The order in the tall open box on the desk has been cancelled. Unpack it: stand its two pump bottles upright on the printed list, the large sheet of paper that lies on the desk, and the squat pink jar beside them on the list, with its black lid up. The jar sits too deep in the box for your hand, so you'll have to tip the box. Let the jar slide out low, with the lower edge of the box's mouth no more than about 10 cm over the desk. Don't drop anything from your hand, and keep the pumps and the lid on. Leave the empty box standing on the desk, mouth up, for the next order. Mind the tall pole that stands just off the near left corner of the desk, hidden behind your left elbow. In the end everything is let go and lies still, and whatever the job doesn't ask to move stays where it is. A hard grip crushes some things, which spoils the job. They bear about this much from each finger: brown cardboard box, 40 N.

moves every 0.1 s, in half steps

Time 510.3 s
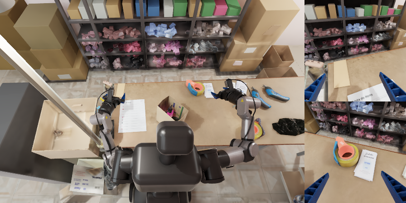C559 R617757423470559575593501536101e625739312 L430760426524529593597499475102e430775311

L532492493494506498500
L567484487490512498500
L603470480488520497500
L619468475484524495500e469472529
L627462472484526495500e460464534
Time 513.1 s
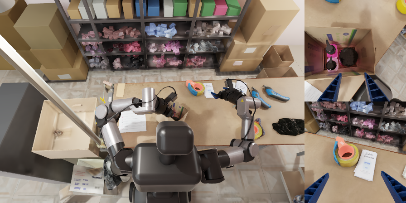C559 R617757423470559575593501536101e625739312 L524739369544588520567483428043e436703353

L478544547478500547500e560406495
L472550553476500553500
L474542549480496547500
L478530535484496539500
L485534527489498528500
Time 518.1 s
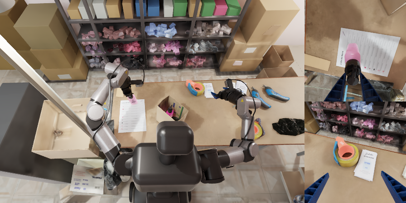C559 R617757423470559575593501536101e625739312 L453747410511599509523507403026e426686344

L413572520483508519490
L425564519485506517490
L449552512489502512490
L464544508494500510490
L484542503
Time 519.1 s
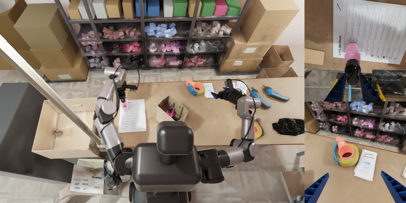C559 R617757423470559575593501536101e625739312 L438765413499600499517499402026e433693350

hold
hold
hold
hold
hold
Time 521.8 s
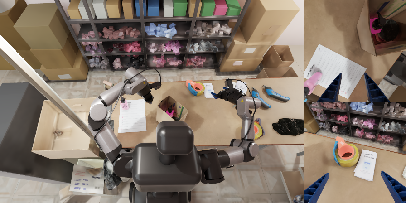C559 R617757423470559575593501536101e625739312 L493741391521597510558496419042e432676341

L621470445496480496500e555494520
L610486447494484502500
L596498452494484506500
L574504461494488508500
L557506470496490508500e559506515
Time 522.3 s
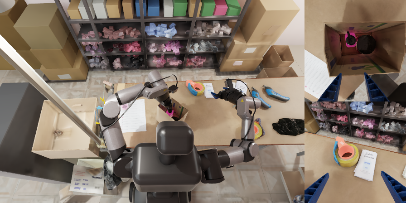C559 R617757423470559575593501536101e625739312 L517739379517598509570494428042e448674344

L529504485498494506500e532510511
L510500494
hold
hold
hold
L511520521502494498500
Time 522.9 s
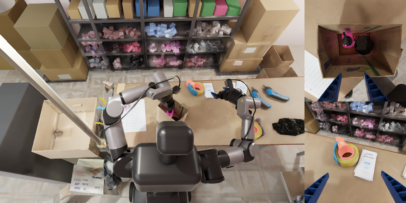C559 R617757423470559575593501536101e625739312 L519739378515598508570495429042e452675345

L524540539504488496500
L532550549504484500500
L534544552504482504500
L528546541504486506500
L519550529504490504500e533534517
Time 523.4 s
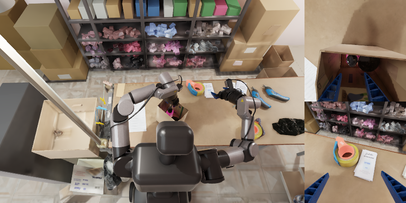C559 R617757423470559575593501536101e625739312 L527749389513598514579498438042e462681349

L507562514502494502500e509538520
L504572502
L500560496
L498546498
L500522500500500500460
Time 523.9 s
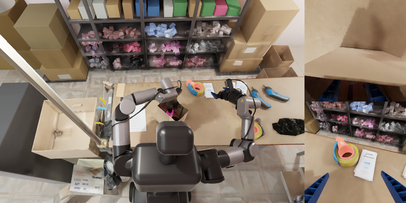C559 R617757423470559575593501536101e625739312 L528763391512598515580499440035e462688352

L500510500500500502460
L502502500500500500472
L500502500500500500483
L500500500500500500483
L500500500500500500483
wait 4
L498482498
L496462496
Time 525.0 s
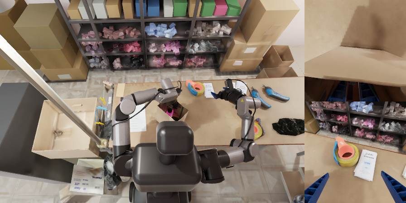C559 R617757423470559575593501536101e625739312 L527762390511598514580500440019e462687352

L494430496
L496412496
L490396490502496490490
L485388481505494482490
L469380475507488468490
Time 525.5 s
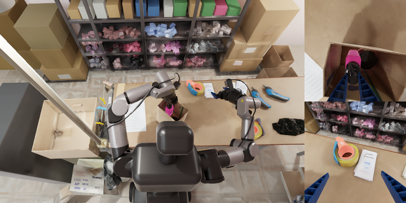C559 R617757423470559575593501536101e625739312 L524739387520597517582493443019e453679347

L459378466508484456490e363482468
L441378483510482456490e362500462
L432382497510482458490
L423392515507480466490
L419404524505480472490
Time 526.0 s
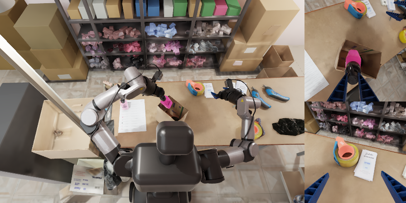C559 R617757423470559575593501536101e625739312 L508711386547584529584468456019e425677337

L418438538499478484490
L420462547496478492490
L420506553492478504490e492514506
L413538556489478514490e499518514
L418574554487482519490
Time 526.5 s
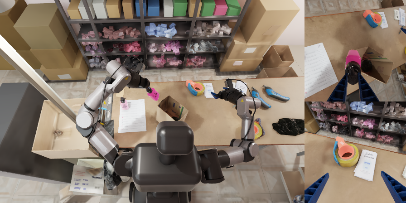C559 R617757423470559575593501536101e625739312 L487711399539586532591468474019e420679336

L422590549487484523490
L426606545487484525490
L432608543489484526490
L438614543487486523490
L444616544485488523490
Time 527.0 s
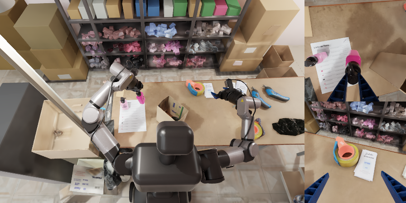C559 R617757423470559575593501536101e625739312 L469738410515595526599487489019e423686342

L454610538487488521490e535520532
L462602534489488518490e537518530
L471580525491492514490
L479568517494494510490
L492552510
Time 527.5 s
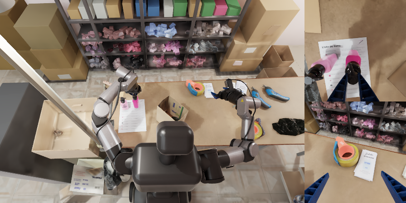C559 R617757423470559575593501536101e625739312 L461759417502598519600499497019e429691348

L498544504
L500522500
L500508498e500492498
Le502488496
L498496502
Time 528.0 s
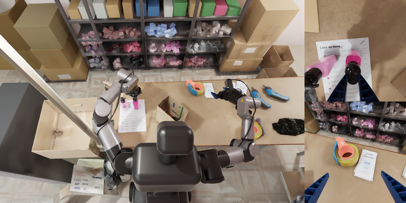C559 R617757423470559575593501536101e625739312 L461765417501598518600500497019e430692349

hold
hold
hold
hold
L500498500500500500525
L500500500500500500525
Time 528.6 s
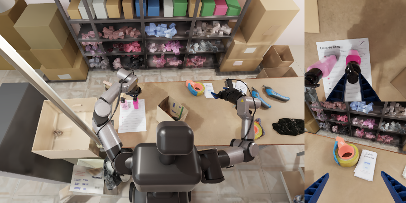C559 R617757423470559575593501536101e625739312 L461764417501598519600499497022e430692348

L500500498500500500520
hold
hold
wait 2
L502470500506500496500
L502438502512502493500
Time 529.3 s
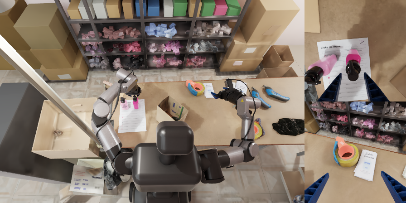C559 R617757423470559575593501536101e625739312 L461761417502598521600498497042e428691347

L502412504516502491500
L502408502519502489500
L502422502514500491500
L502438502512500493500
L502468500506500496500
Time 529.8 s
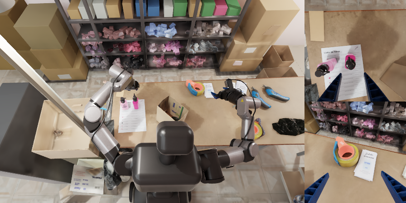C559 R617757423470559575593501536101e625739313 L461743418510594533600491496042e422684341

L500488500
hold
hold
R468490497499486486500
R434480493497472474500
R396462489498456462500
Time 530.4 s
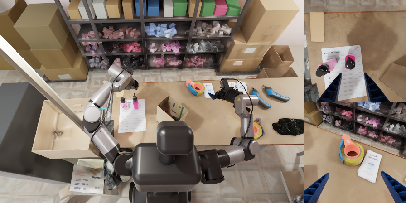C559 R608754422468565569587491549101e625736315 L461742418510594533600491496042e422684340

R378458487498448454500
R371452484502444454500e498424546
R369452482502442456500e490420552
R375456478502442456480
R369452478506440458480
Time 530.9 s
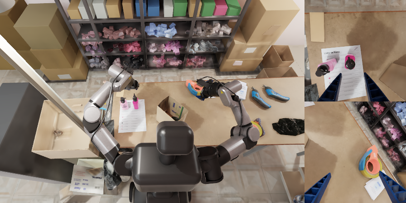C559 R576745417466578552544464583088e621721328 L461742418510594533599491496042e422684340

R365452478506438462472
R363454474506438464482e445430566
R363458472505438466474e444412554
R371462470505438466482
R371476466505438468484
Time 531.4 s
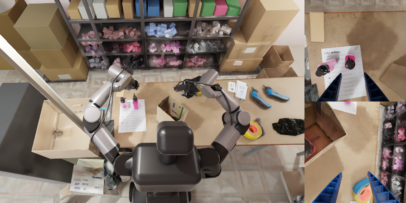C559 R542736410467587536481457588048e606705344 L461742418510594533599491496042e422684340

R370488460505436468492
R384504459503442472500
R398510463501450476500
R423514471499462482500e435464517
R441512475501472486500
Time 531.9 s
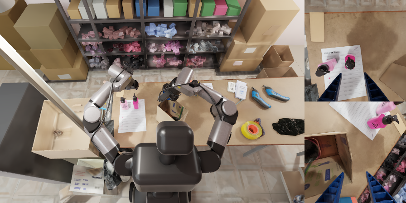C559 R518738401471593523439464570042e589695351 L461742418510594533599491496042e422684340

R470506491502486492500
R488502495
hold
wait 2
R498520494491500488500
R494538490481500477500
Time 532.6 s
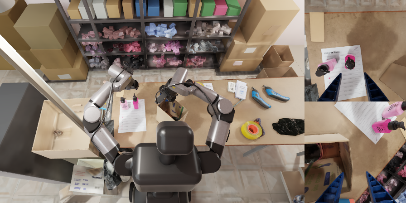C559 R513741398478596517432472567042e582692352 L461742418510594533599491496042e422684340

R492554492479498473500
R496560496481500473500
R500576498483500475500
R502586500487500479500
R502574500491502486500
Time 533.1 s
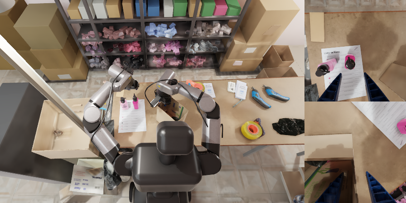C559 R512759397498600503428497569042e565691354 L461742418510594533599491496042e422684340

R502560498494502492500e476512503
R500530498496500498460e488498499
R504508502500500498460
R500498502500500500472
R500500500500500500492
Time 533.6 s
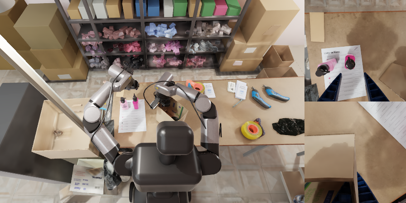C559 R513764397500600500428500570004e562692354 L461742418510594533599491496042e422684340

hold
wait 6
R498484500500498502497
R498468500500496504497
R488450497501484516497
R480442495501474528497
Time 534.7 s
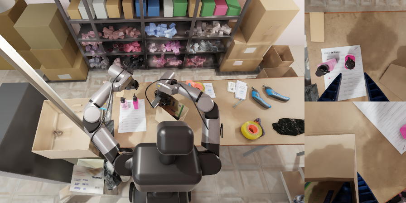C559 R511758396493600500423494563004e566690354 L461742418510594533599491496042e422684340

R474432493502468542497e571478487
R472428491502464552497e581488488
R478430493506466556497
R476436493505468558497
R476452491505472560497
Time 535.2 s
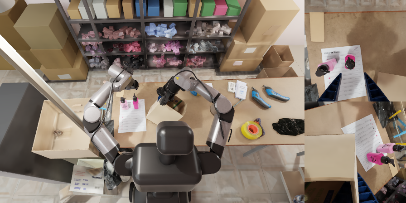C559 R505743394453588495417459538003e584690351 L461742418510594533599491496042e422684340

R476462493505476564497
R480482491505480564497
R480492491507484564497
R482506489509490564497
R483512487509492566497
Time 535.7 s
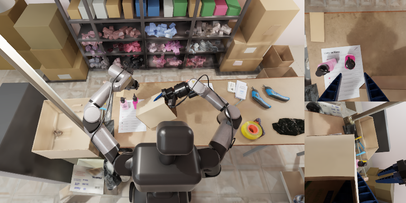C559 R498737391411545488454413517003e601713347 L461742418510594533599491496042e422684340

R485526481511496567497
R481532479513500567497
R489536477513502565497
R495536480511504567497e466662442
R519526489505506558497e458634444
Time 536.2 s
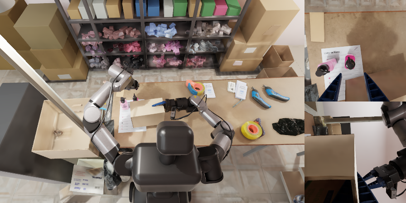C559 R495745385401492489508400502003e601747338 L461742418510594533599491496042e422684340

R536516498498506550497
R554502508496504542497
R558500509494502538497
R552496510497502530497
R542496510497502526497
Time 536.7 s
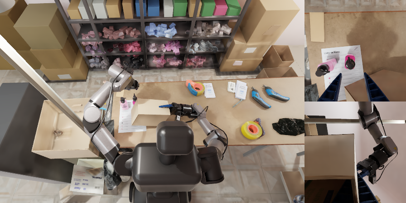C559 R506748386408462491538407504003e593760332 L461742418510594533599491496042e422684340

R532494507499502520497
R524494505499502514497
R518490503500500510497
R514488503500500510497
R510488502500500508497
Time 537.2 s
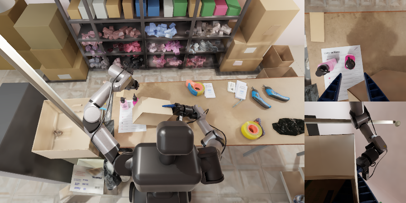C559 R512747387413452492548412505004e590762332 L461742418510594533599491496042e422684340

R510486502502502508497
R510486502502502506497
R510488500500500506497
R508488500
R508488500500500506497
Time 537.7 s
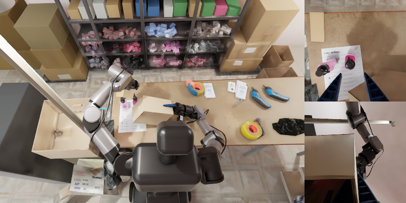C559 R513745387414449492550414506004e590762332 L461742418510594533599491496042e422684340

R510488500502502506497
R510490500502502506497e506492504
R508488500e506492506
R504492500500498502497
R504492500
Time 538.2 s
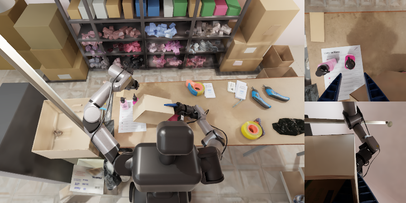C559 R515743387416446493553416505003e591762332 L461742418510594533599491496042e422684340

R506492502500500504497
R506492502
R504496502
hold
hold
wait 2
